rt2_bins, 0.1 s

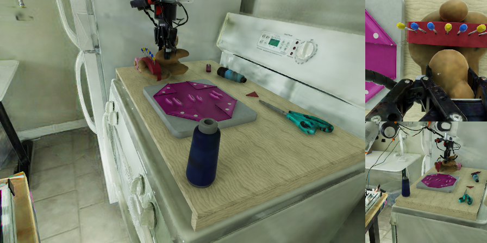R 622 278 148, -11 -12 -99, 13 98 -13, 48. Camera 217 -372 348, 52 67 -53, 81 -59 5

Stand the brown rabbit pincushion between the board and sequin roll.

0 128 128 128 128 128 128 233
